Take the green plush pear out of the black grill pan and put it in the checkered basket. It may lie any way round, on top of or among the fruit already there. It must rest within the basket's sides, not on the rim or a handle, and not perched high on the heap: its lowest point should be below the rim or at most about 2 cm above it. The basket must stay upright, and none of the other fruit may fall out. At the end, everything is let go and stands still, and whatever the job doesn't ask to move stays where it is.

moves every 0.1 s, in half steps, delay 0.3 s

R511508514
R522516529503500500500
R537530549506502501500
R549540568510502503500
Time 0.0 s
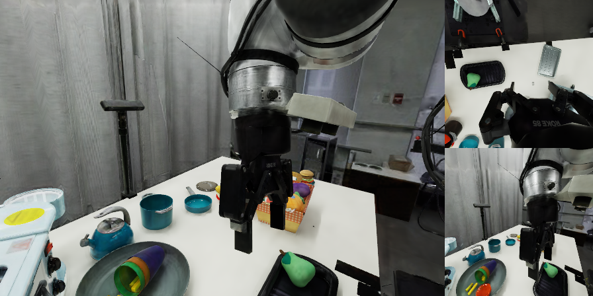C515 R517549311506596472436482425088e620445291

R556542573512502503500
R560542575514500505500
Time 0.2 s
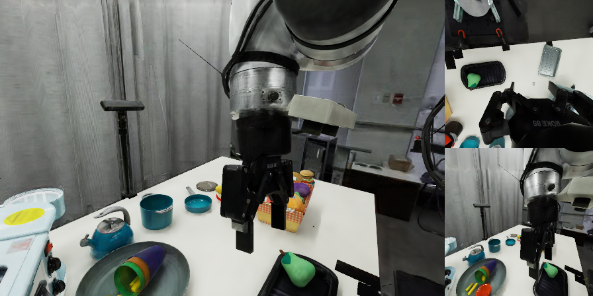C515 R518551313506596472435483426088e620445291

R564538574514500505500
R562534568514500505500
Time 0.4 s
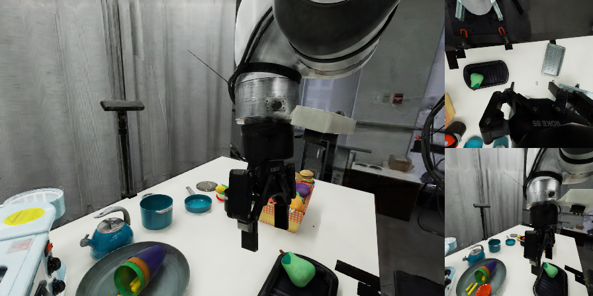C515 R521554318506596474434484427088e620445291

R565532569514500505500
R566534570516500505500
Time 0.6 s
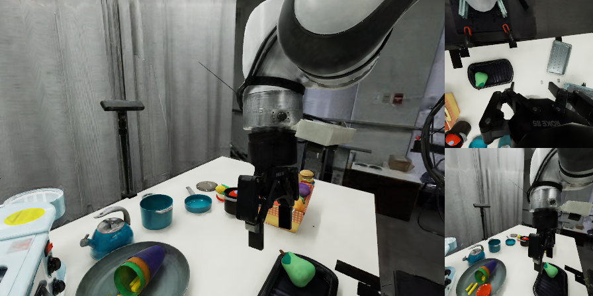C515 R524558323506597476434486427088e621445292

R564532567516500505500
R565534569516500505500
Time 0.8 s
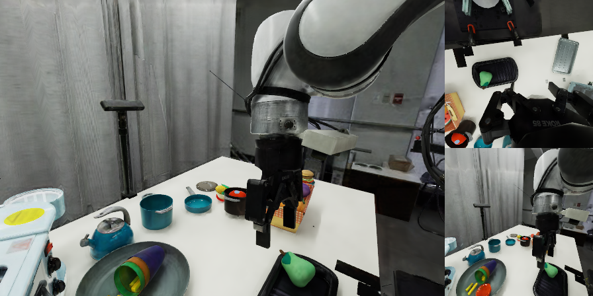C515 R528561328505597478433487427088e621445292

R565536569514500505500
R561536567514500505500
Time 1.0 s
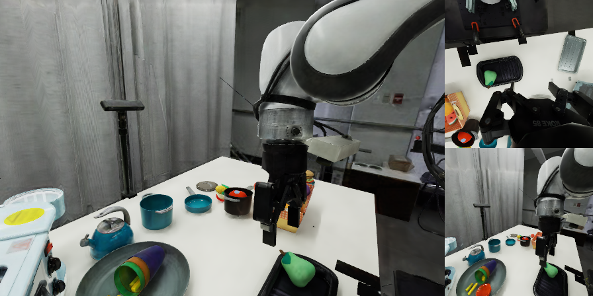C515 R532564334505598481433489427088e622445292

R561540567514500505500
R559544568515500504500
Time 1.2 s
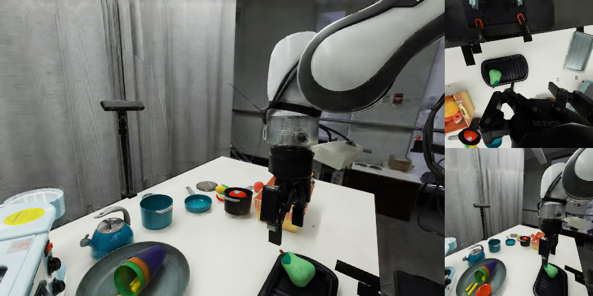C515 R537568340504599484432491427088e623445292

R556544563514498505500
R556552563512498503500
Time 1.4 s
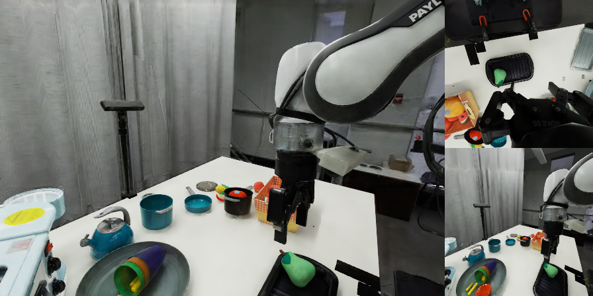C515 R540570343503599486432492428087e623445293

R553558563512498503500
R550560563513500500500
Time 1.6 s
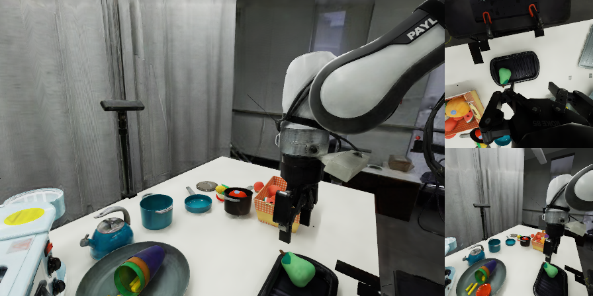C515 R544574348502599489431493428087e623445293

R545564559513500500500
R540562553511498502500
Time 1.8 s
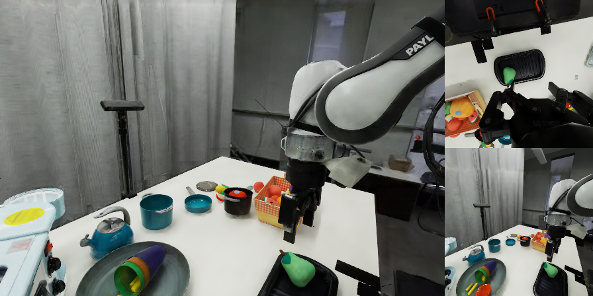C515 R547577352501600491431494428087e623445294

R531550541508498501500
R527546535508498501500
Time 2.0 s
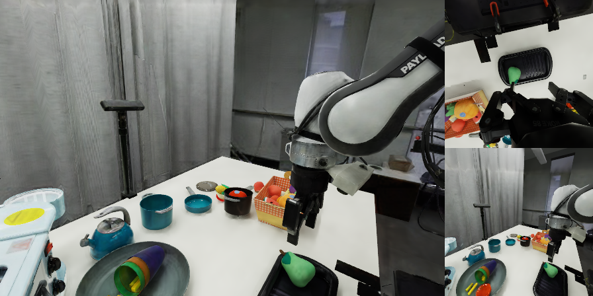C515 R550582356501600494430496429087e621445296

R522540529508498501500
R519536526506496501500
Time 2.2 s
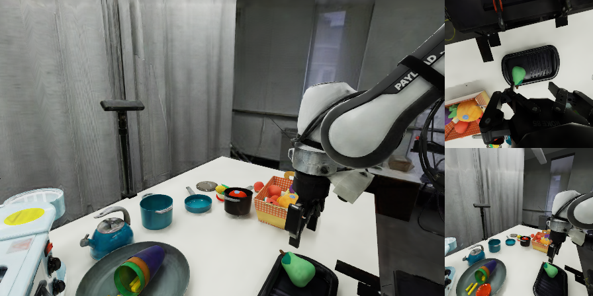C515 R553586359500600496430497429087e619446299

R517532522506496501500
R516524521
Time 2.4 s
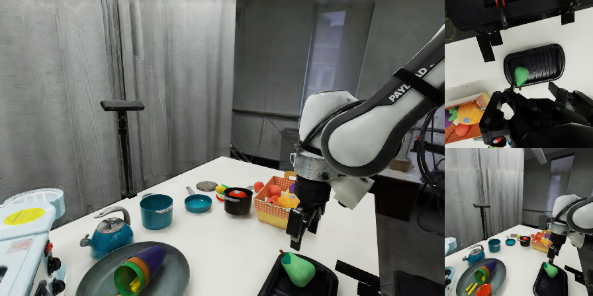C515 R554589361500600497430498429087e617446300

R514520519
R513520518
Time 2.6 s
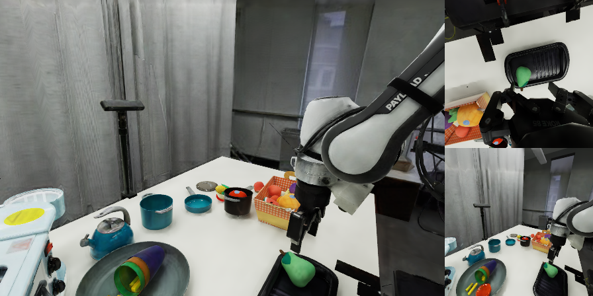C515 R555591362500600498430499429087e616447302

R514520515
R514520515
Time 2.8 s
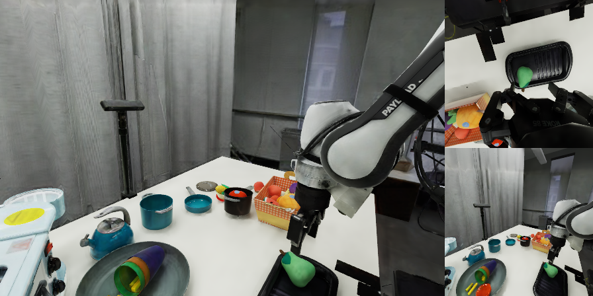C515 R555593363500600498430499429087e615447303

R512518513
R511512512
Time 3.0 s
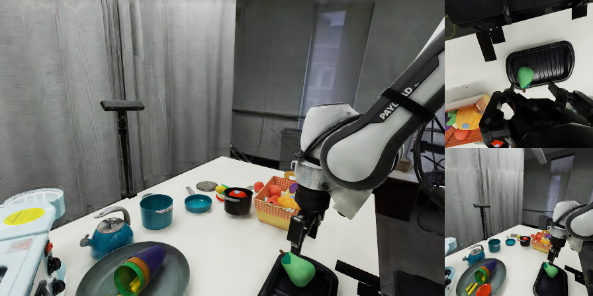C515 R556594363500600498430499429087e614447304

R508506511
R507502510
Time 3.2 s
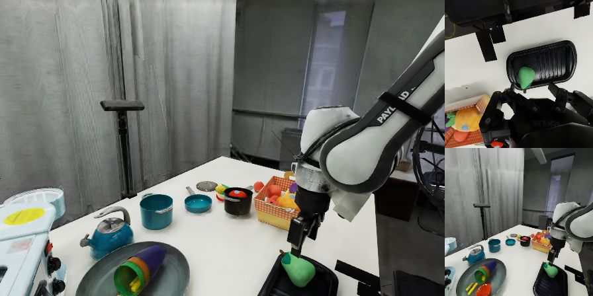C515 R556596364500600499430499429087e613448305

R507500510
R506500508
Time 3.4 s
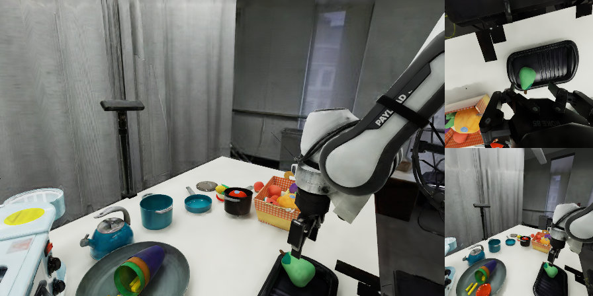C515 R556596364500600498430499429087e613448305

R506502505
R504502502
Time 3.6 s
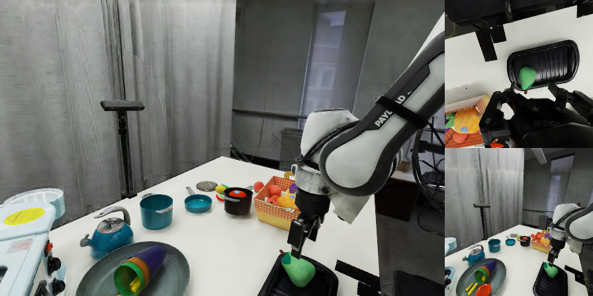C515 R556596364500600499430499428087e613448306

hold
hold
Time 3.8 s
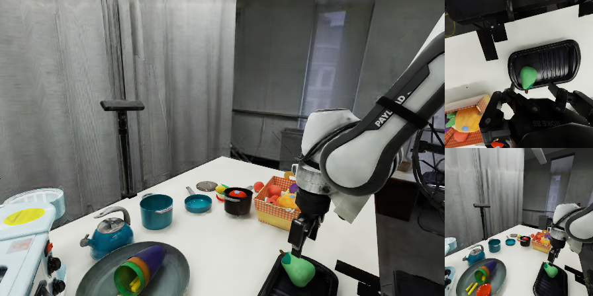C515 R557596365500600499431499428087e613448306

hold
R498516497500508500500
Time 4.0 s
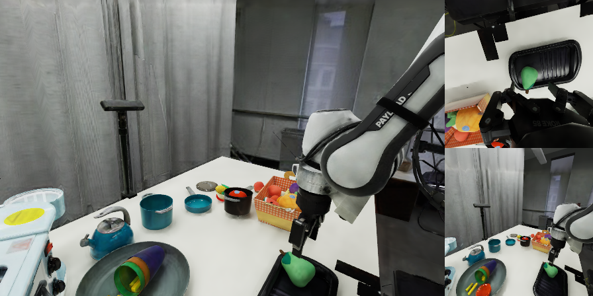C515 R557596365500600500431500428087e613448306

R497534492500516500500
R496558491500522500500
R494576489499526498500
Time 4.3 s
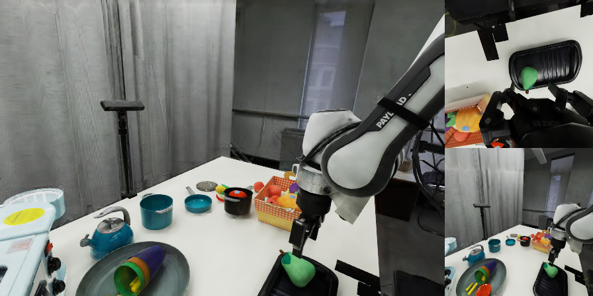C515 R557597365500600500431500428087e612448306

R492580489499522498500
R488578491497516500500
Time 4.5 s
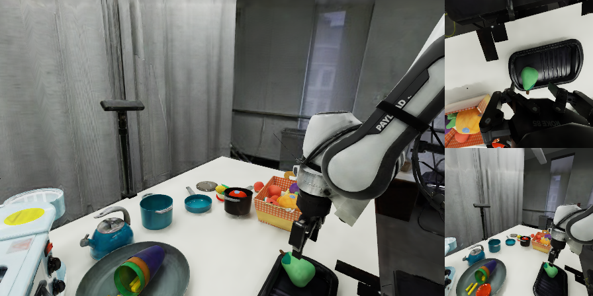C515 R558600365500600501427500431087e610449308

R484564492497510500500
R484550495498508501500
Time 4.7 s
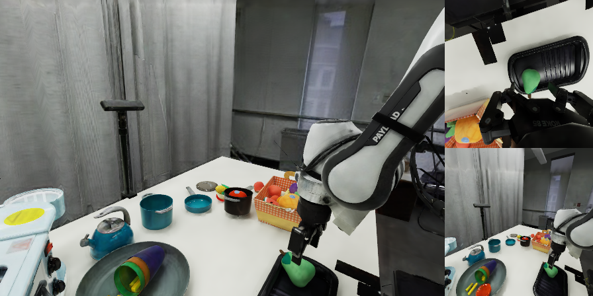C515 R558605365500600501425501434087e607450310

R482534499498508501500
R480522500498508501500
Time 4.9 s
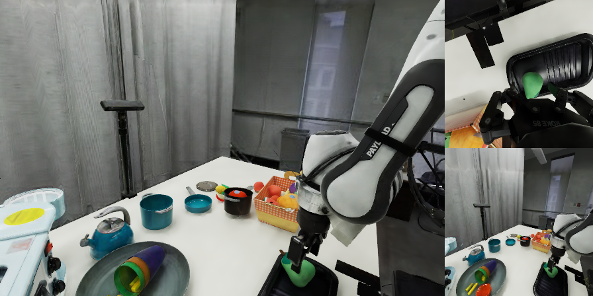C515 R559610364501600501424501435087e604452314

R480510500497508502500
R480504500497508502500
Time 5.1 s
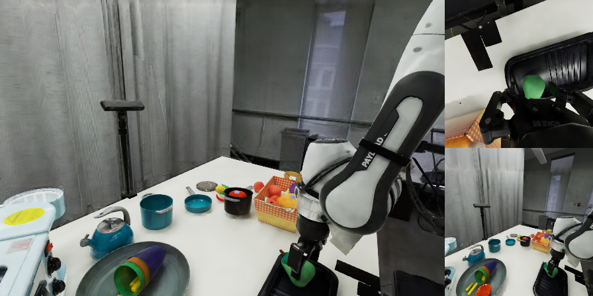C515 R559613364501600501424501435087e601454316

R480502500497508502500
R483500500498506501500
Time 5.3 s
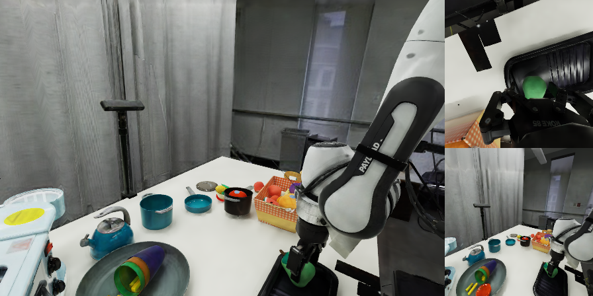C515 R559614364501600501424501435087e600455316

R484500499498506501460
R489502498498506501460
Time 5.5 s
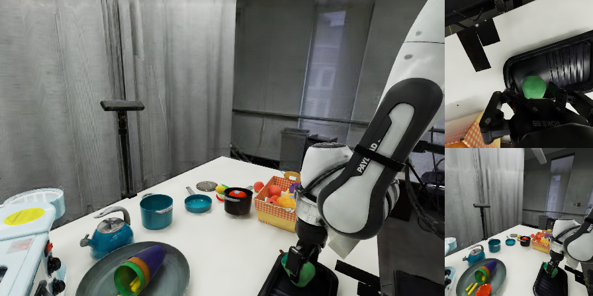C515 R558614364501600501424501435087e600455317

R492502496497504500460
R496502498497502500460
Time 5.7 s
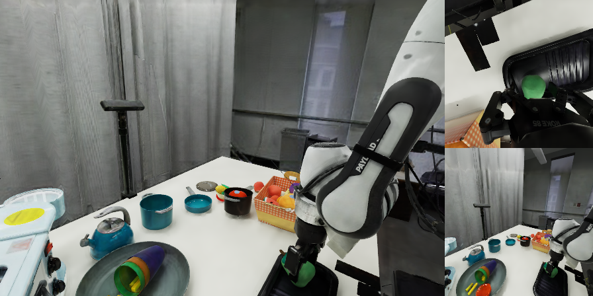C515 R558614364500600501423501436085e600455317

R499500498499502498460
R502498499499500498460
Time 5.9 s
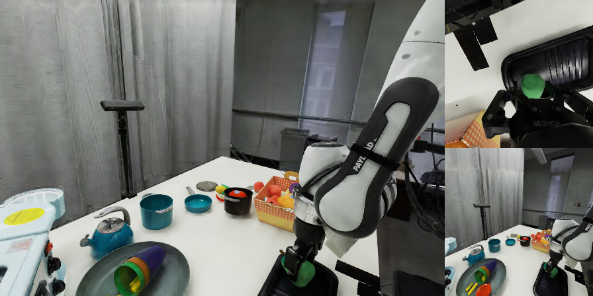C515 R556614364500600500422500437060e599455317

R503480498499500498460
R503460500499500498460
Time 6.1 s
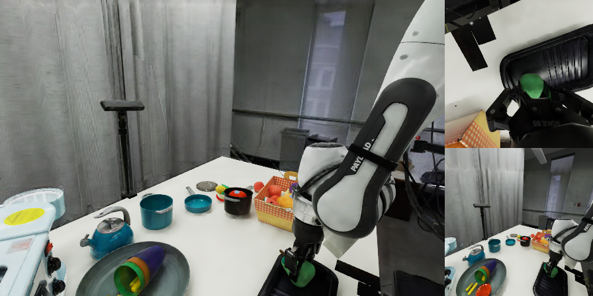C515 R556614364499600500422500437050e599455317

R502422516499500498460
R504388532
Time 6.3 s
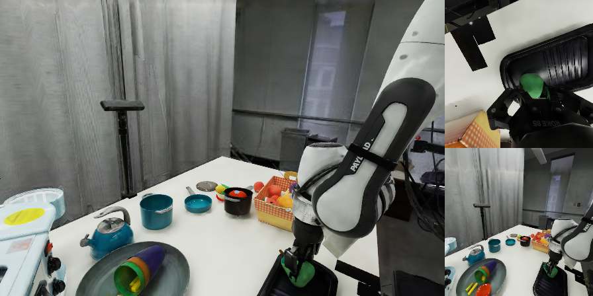C515 R556614364499600500422500437050e599455317

R506366558500502500490
R512358572503502500490
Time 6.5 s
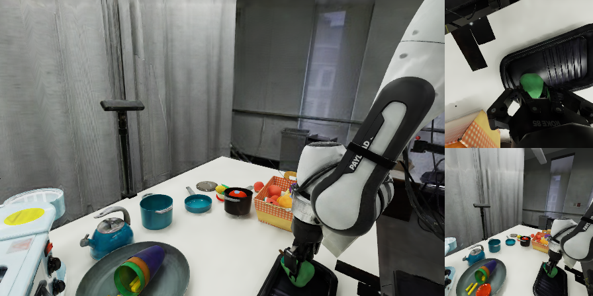C515 R556613364500600499422500438050e600454316

R514366585503508500490
R519378591503514498490
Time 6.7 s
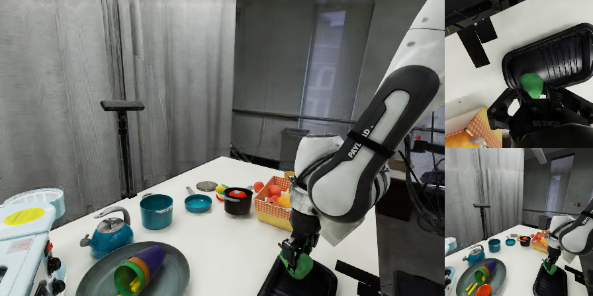C515 R554606368500600498421499439050e604452313

R517404592502516496490
R517426592502516496490
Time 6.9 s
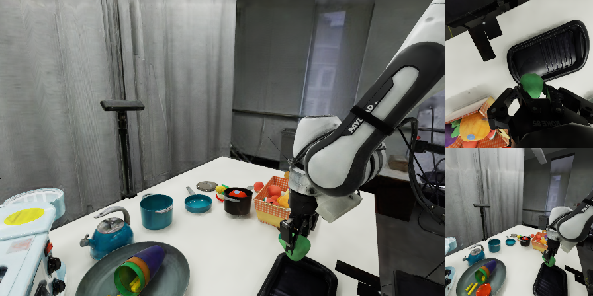C515 R554596374499600499419498441050e609450310

R514446585502514496490
R512462586501514494490
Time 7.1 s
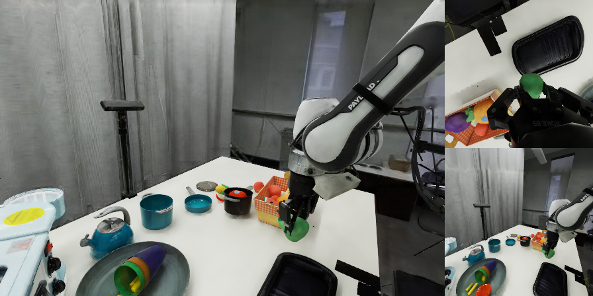C515 R554588381498600499417498445050e612449309

R512474592501516494490
R509484591501516494490
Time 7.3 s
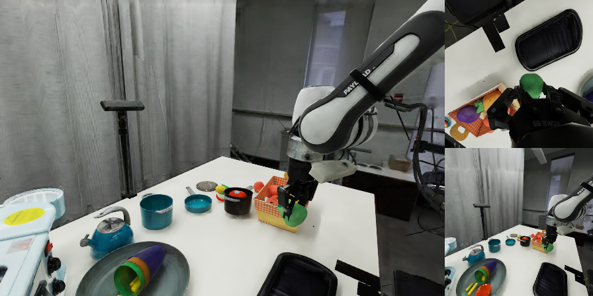C515 R555583388498600500414498448050e613449309

R506492598499516496490
R506498601499516496490
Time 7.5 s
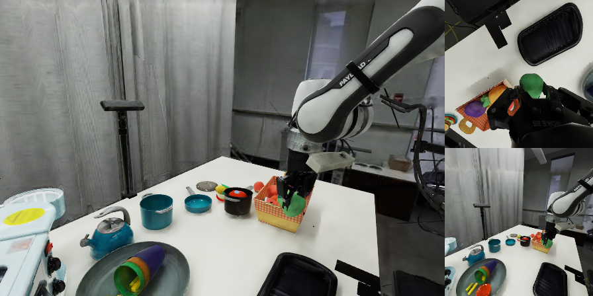C515 R555580393498600500412498452050e612449311

R504500598498516497490
R502504602498518497490
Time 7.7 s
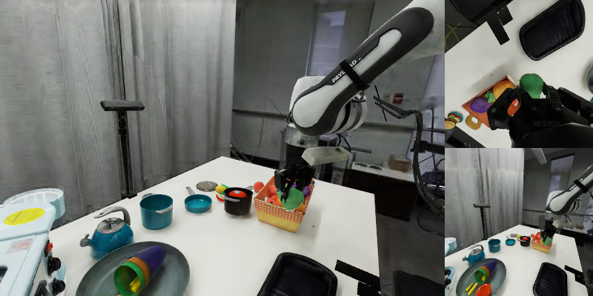C515 R556578400498600501410499456050e611451313

R500506603498518497490
R499506598498518497490
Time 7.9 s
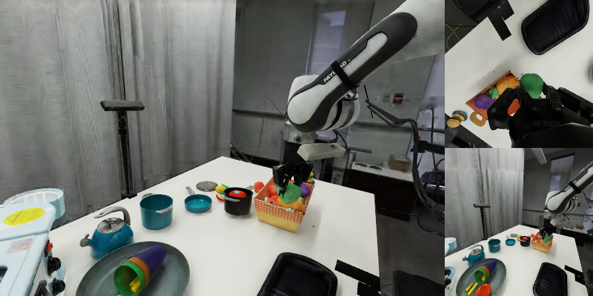C515 R556578407498600501409499459050e608452317

R499508601498518497490
R499510598498518497490
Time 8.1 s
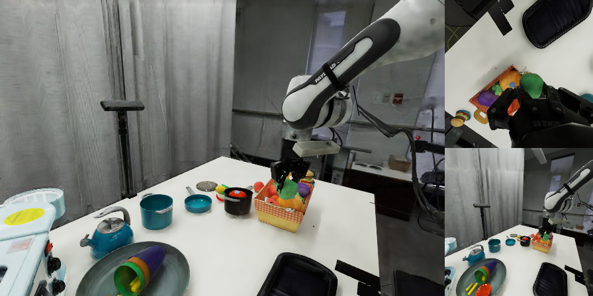C515 R556578413499600500407499463050e606455321

R501510594499516498490
R501508574499512498490
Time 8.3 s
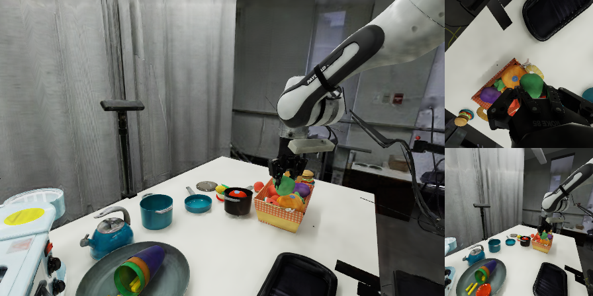C515 R556579422499600500405499469050e603458326

R502508562499510498490
R501508552498508497490
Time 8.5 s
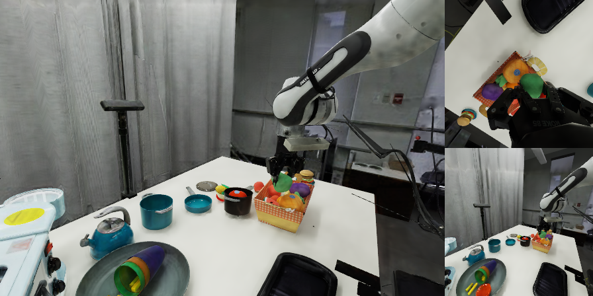C515 R556579426499600500404499472050e602460329

R501506547499506496490
R503506543
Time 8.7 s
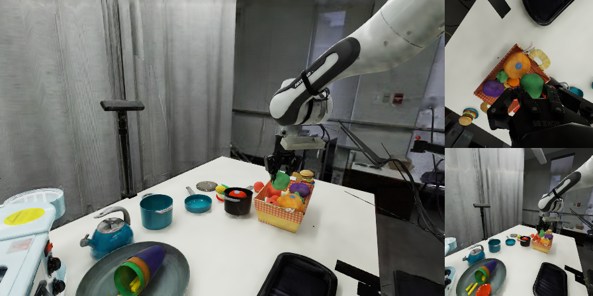C515 R556580431499600500403499474050e600463332

R504504535
R506504531
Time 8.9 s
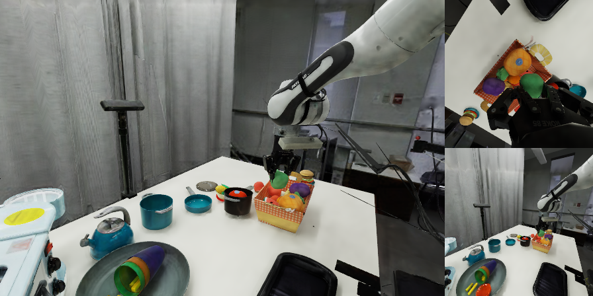C515 R555581434499600500403499476050e599465334

R506504528
R507504525
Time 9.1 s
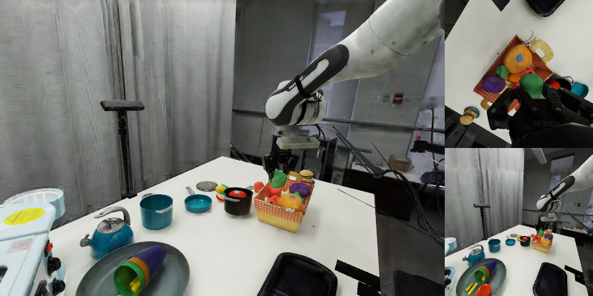C515 R555581437499600500403499476050e598466336

R507506525
R507504522
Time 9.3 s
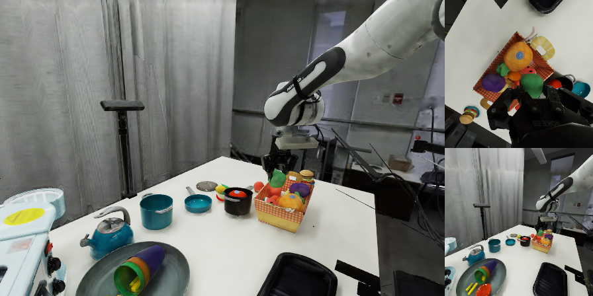C515 R555582438500600500403500476050e598467337

R508502517
R506500511
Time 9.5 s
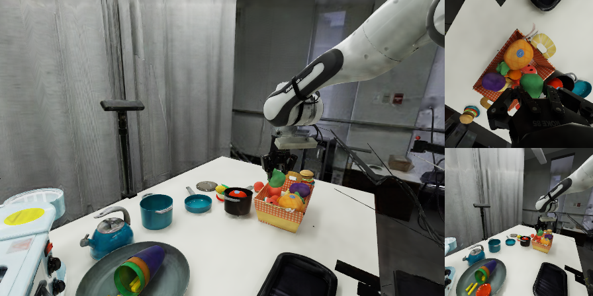C515 R555583440500600500403500477050e597468338

R506498508
R506496505
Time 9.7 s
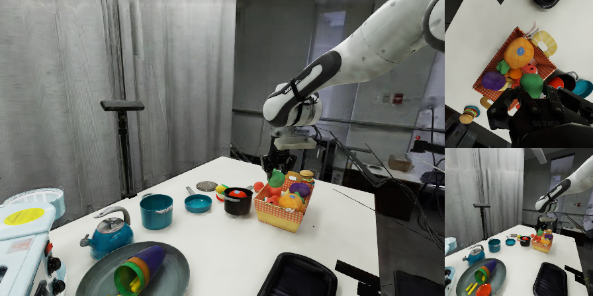C515 R555583441500600500403500477050e597469338

R506496505
R508496504
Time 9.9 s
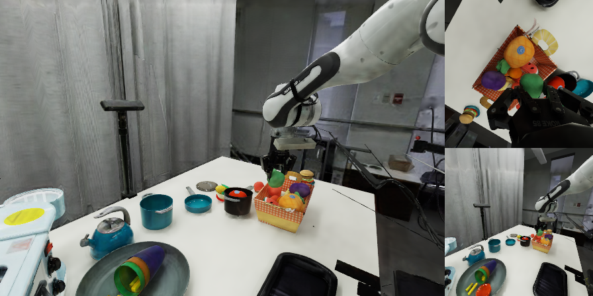C515 R555583441500600500403500477050e597470339

R505498504
hold
